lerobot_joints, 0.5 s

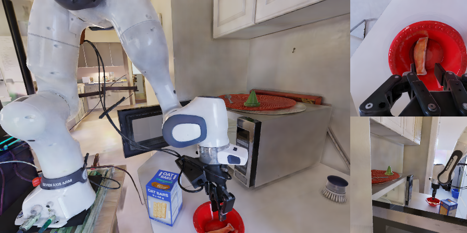R joints 1 17 -16 -143 -10 165 -13, 470 -144 79, 5 -14 -99, -17 97 -15, 37. Camera 301 -510 491, 13 95 -27, 99 -15 -4
{"j1.pos": 0.7, "j2.pos": 17.0, "j3.pos": -16.1, "j4.pos": -143.0, "j5.pos": -10.4, "j6.pos": 164.6, "j7.pos": -13.1, "grip.pos": 42}

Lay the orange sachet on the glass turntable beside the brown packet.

{"j1.pos": -2.7, "j2.pos": 27.8, "j3.pos": -13.5, "j4.pos": -140.3, "j5.pos": -9.8, "j6.pos": 173.5, "j7.pos": -15.4, "grip.pos": 42}
